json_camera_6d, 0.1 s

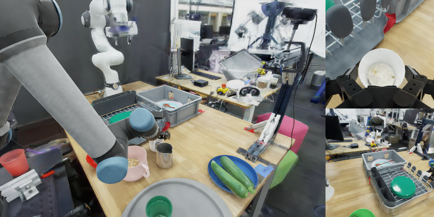R -34 141 779, 12 38 92, 99 3 -14, 85. Camera 532, -4 -90 -44
{"arm": {"position": [-0.034, 0.141, 0.779], "rotation": [0.085, -0.926, 0.367, 0.989, 0.034, -0.144], "gripper": 0.085}}

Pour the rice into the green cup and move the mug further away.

{"arm": {"position": [-0.033, 0.140, 0.783], "rotation": [0.078, -0.928, 0.365, 0.989, 0.026, -0.144], "gripper": 0.085}}
